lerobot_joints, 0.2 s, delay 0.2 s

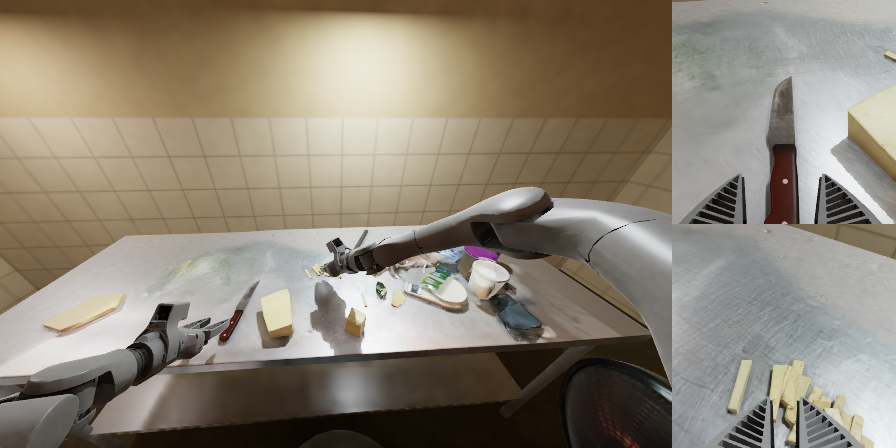R joints 38 -25 -127 -85 105 -2 -19, 691 55 66, 60 44 -67, 61 -79 3, 17. L joints 89 15 -34 -145 -19 62 -22, 425 382 91, 75 -7 -66, -8 -100 0, 54. Base. Camera 47 24 658, 86 -3 -50, -3 -100 0
{"right_j1.pos": 37.9, "right_j2.pos": -24.8, "right_j3.pos": -127.1, "right_j4.pos": -85.0, "right_j5.pos": 104.8, "right_j6.pos": -1.8, "right_j7.pos": -18.9, "right_grip.pos": 14, "left_j1.pos": 88.9, "left_j2.pos": 15.1, "left_j3.pos": -34.3, "left_j4.pos": -145.3, "left_j5.pos": -19.3, "left_j6.pos": 62.3, "left_j7.pos": -21.7, "left_grip.pos": 45, "forward.pos": 0.0, "left.pos": 0.0, "turn_left.pos": 0.0}

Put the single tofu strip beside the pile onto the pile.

{"right_j1.pos": 30.0, "right_j2.pos": -24.3, "right_j3.pos": -121.7, "right_j4.pos": -94.5, "right_j5.pos": 101.9, "right_j6.pos": 6.3, "right_j7.pos": -38.1, "right_grip.pos": 15, "left_j1.pos": 88.9, "left_j2.pos": 15.1, "left_j3.pos": -34.3, "left_j4.pos": -145.3, "left_j5.pos": -19.3, "left_j6.pos": 62.3, "left_j7.pos": -21.7, "left_grip.pos": 46, "forward.pos": -0.1, "left.pos": 0.0, "turn_left.pos": 0.0}
